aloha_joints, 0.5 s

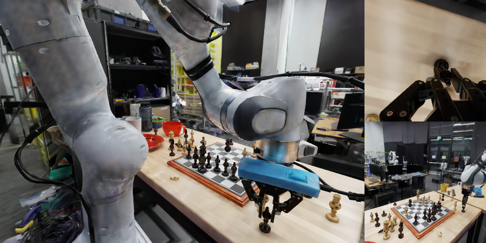R joints 2 -17 -43 -157 -18 144 -41, 303 -240 47, 0 0 -100, -27 96 0, 20. Camera -109 -381 387, 65 72 -24, 75 -67 0
[0.026, -0.300, -0.748, -2.746, -0.315, 2.511, -0.717, 0.24]

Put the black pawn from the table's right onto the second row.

[0.008, -0.498, -0.600, -2.720, -0.340, 2.280, -0.653, 0.00]
